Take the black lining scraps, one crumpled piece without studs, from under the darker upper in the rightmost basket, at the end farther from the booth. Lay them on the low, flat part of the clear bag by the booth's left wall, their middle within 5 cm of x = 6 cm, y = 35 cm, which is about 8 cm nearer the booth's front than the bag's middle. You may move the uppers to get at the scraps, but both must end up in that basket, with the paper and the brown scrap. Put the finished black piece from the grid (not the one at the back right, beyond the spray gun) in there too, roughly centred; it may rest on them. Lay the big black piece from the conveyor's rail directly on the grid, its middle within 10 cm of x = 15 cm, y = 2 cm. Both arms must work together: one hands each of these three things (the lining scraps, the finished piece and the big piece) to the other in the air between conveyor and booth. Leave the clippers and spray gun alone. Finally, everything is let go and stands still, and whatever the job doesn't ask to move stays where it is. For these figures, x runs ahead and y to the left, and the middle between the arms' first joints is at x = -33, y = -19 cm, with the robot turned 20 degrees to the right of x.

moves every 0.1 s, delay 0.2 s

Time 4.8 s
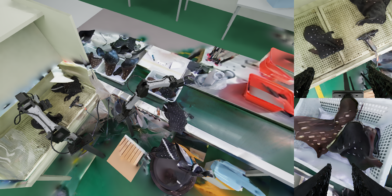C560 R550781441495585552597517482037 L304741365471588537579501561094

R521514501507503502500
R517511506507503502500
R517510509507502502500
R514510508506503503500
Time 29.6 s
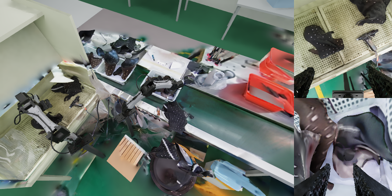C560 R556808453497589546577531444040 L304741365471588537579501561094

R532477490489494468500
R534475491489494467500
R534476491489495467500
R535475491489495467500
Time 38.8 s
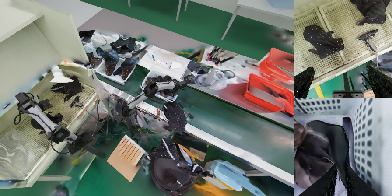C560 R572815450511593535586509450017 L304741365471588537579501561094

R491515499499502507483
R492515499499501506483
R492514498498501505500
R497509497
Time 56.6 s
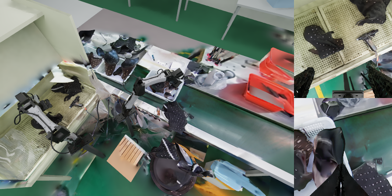C560 R569766440545585526566488425003 L304741365471588537579501561094

R456461502
R454470502501498501498
R452480501500498503498
R445483503499497504498
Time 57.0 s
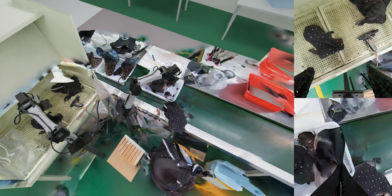C560 R561754442549582530566487426003 L304741365471588537579501561094

R453482503500497503498
R452479502501497502498
R450481501501497502498
R443483502500496503498
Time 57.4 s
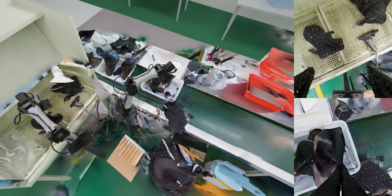C560 R550750445547582532569488428003 L304741365471588537579501561094

R451485501500497503498
R451486499500497503498
R449489497499497504498
R442491498499495505498
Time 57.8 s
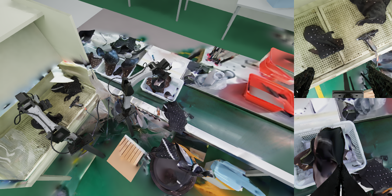C560 R539745448545582535572490431003 L304741365471588537579501561094

R451491497499496504498
R451492495499496503498
R449494493499496504498
R442496494499494505498
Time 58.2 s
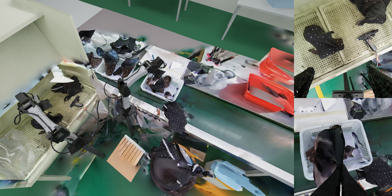C560 R528743450542583537575491434003 L304741365471588537579501561094

R452495493499495504498
R452495490499495504498
R450498489499495504498
R442500489498493505498
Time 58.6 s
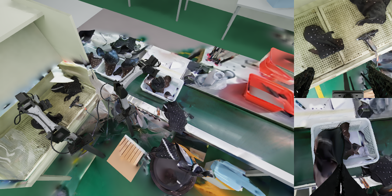C560 R515741452538583541579493439003 L304741365471588537579501561094

R452499489498495505498
R454498486498495504498
R452502484497494505498
R444504482497492506498
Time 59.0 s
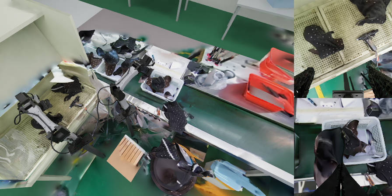C560 R503740453534583544583496444003 L304741365471588537579501561094

R454502482497494505498
R455503480497494505498
R453506479497493506498
R445509477496491507498
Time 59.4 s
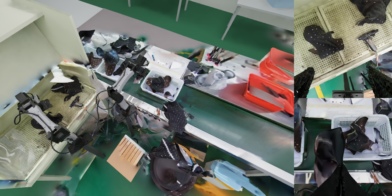C560 R492739452528584546587498451003 L304741365471588537579501561094

R456507478496493505498
R457507476496492506498
R456510474495491506498
R449513471494489507498
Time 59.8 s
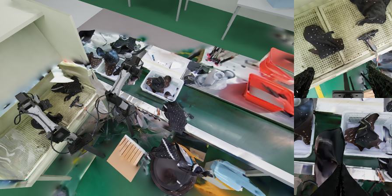C560 R479740449521585548591500459003 L304741365471588537579501561094

R457510473495491506498
R459511471495491507498
R458514470494490508498
R452518467493487509498
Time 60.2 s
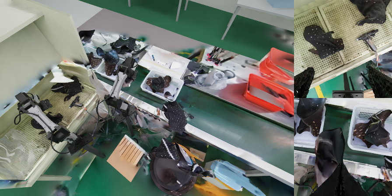C560 R468741446514587548595502468003 L304741365471588537579501561094

R460514470494490508498
R462515469494489509498
R460517467493487509498
R457521466491485510498
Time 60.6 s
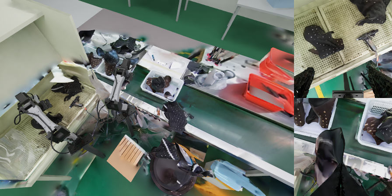C560 R457744441505588547598506479003 L304741365471588537579501561094

R455522463490483511498
R456523463490483511498
R462521465490485510498
R462522465489484511498 L510506505502500496460
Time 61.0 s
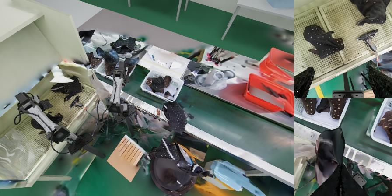C560 R445749436491591541599512495003 L304741365471588537579501561094

R462523464489484512498 L520512509505500492460
R468521467489486511498 L521512510505499491475
R469519468490486511498 L528512513509498489495
R470518470490486511498 L533510516512498487500
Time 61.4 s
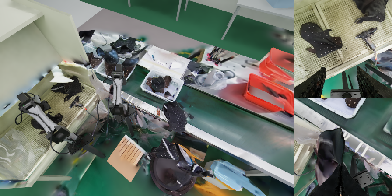C560 R435755430478592532598520510003 L308745366477590536579496561052

R470519470490485511498 L535512516512498487500
R470518472490485512498 L536512519512497485500
R470518474490485513498 L537512521513496484500
R471516476491485513498 L536512520513496484500
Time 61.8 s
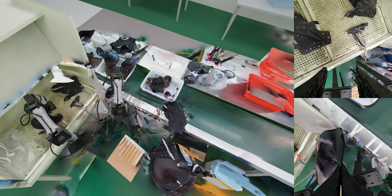C560 R428761426468592520594529518002 L318750369487590542577483561050

R470517478492484514498 L537512520513496483500
R469517479492483515498 L538511521514496483500
R471517480492483514498 L536511520513496483500
R471515480492483516498 L537511520514496482500
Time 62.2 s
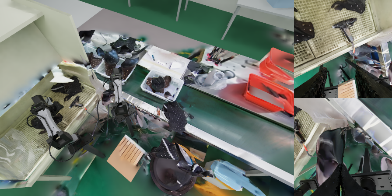C560 R422766422458590510589538525002 L328756372499588547572468561050

R470516481492484517498 L538510521514496482500
R472515480492485517498 L536509521514497483500
R472514480492485518498 L537508522514497482500
R472512481492486520498 L536508523514496481500
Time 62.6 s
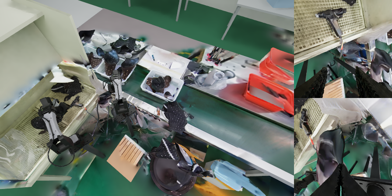C560 R414773419447585495580551532002 L341763377513582555563450559050

R474512481492487519498 L535507521514497482500
R474511481492488521498 L536506522514497482500
R476509481493489521498 L534504522515497482500
R478507481494490521498 L532503521514498483500
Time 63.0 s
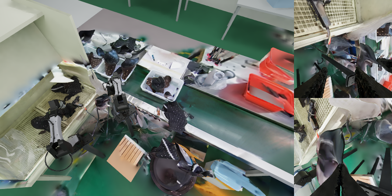C560 R408779418438576484569564534002 L352770380525575562552436556050

R482502483495491517498 L522497518512498487500
R485500484496493517498 L519493517512498489500
R487499484496494516498 L517493515511498490500
R489500483495495515498 L518496511510499490500
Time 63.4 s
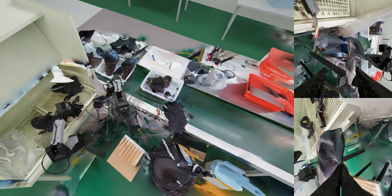C560 R403783417430567478558573536002 L360774384532566567542426552050

R491499484495495513498 L515496510509499491500
R492497485496496512498 L513494509509500492500
R493497485496496511498 L512493509508500493500
R493497485495497511498 L512493508508501494500
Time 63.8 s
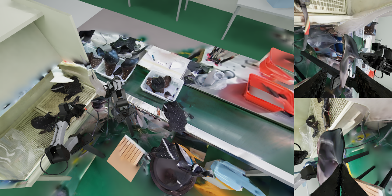C560 R401785416425561474552578536002 L365776386536561571536421550050

R494497484495497511498 L513494507507501494500
R494498484495497511498 L512495506507501495500
R495496485495497509498 L509493506507500496500
R496495486495497508498 L506492505506500497500
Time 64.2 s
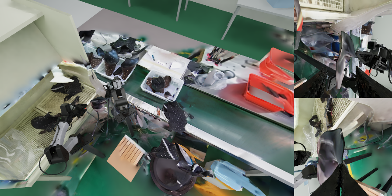C560 R400786415423557473547580536002 L368777387539558572532418548050

R497494486496498507498 L503491505506500498500
R497493486496498507498 L502492504505500499500
R498493485496498506498 L502494503505501499500
R498493485496498506498 L502494502504501499500
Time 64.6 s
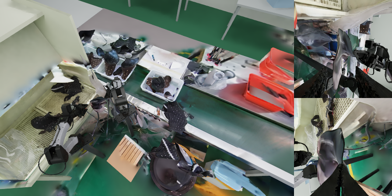C560 R400787416422556473546581536002 L369777387540555573530417547050

R499494486496498505498 L502495502503501499500
R499494489496499503498 L502496501
R500495491497499502498 L502497501
R500497494 L502499500
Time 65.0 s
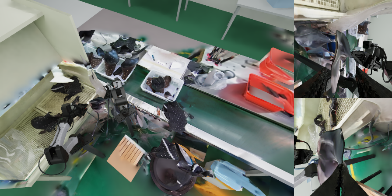C560 R399786414420552471541584535002 L369776388540553575530415544050

R501499496
R501501498
hold
hold
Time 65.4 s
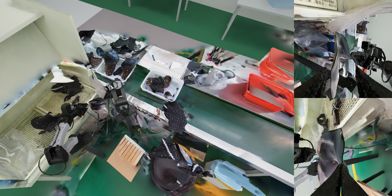C560 R399785412419550469540585534002 L369775388541552575529415544050

hold
L501505500503498499500
L501510500506497497500
L501513502508496496500
L500510506510494496500
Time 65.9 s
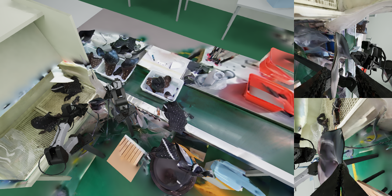C560 R399785412419550469540585534002 L370778387541551575528414543050

L502506514512494496500
L503504521512494497500
L501501527510494499500
L499498529508493500500
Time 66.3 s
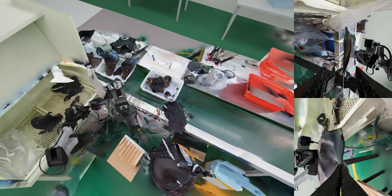C560 R399785412419550469540585534002 L373784387544543579522410537050

L497496527506493501500
L495494520506494501500
L494494518505494502500
L495496516504495502500
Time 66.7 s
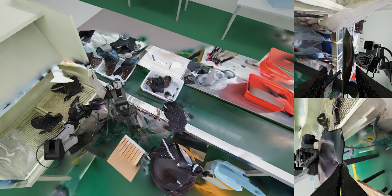C560 R399785412419550469540585534002 L376786393544541580521409535050

L496499516502495502500
L496499516502495502500
L495498516503495502500
L495496516503495502500
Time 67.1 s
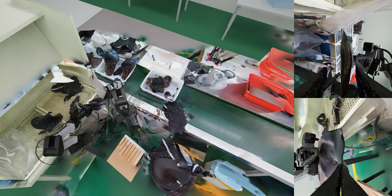C560 R399785412419550469540585534002 L377788395543541581521409535050

L494494514503495502500
L494493512503496502500
L493492511503496501500
L493493511503496501500
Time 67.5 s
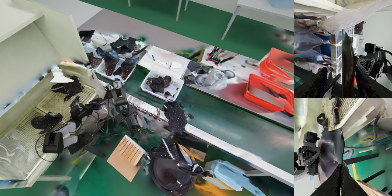C560 R399785412419550469540585534002 L377788397543540581521408535050

L493493510502496502460
L493494510502496502460
L494493509502496502469
L495496507501497501488
